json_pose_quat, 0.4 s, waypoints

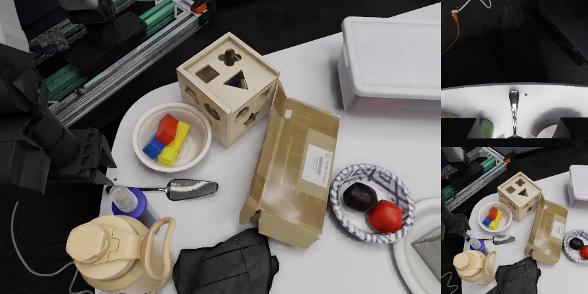R 284 -208 85, 0 1 -100, -66 75 1, 30. Camera 563 -229 582, -30 34 -89, 75 67 0
{"arm": {"position": [0.284, -0.208, 0.085], "rotation": [0.001, -0.353, 0.936, 0.004], "gripper": 0.030}}

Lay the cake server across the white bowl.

{"arm": {"position": [0.287, -0.208, 0.008], "rotation": [-0.001, -0.354, 0.935, 0.008], "gripper": 0.029}}
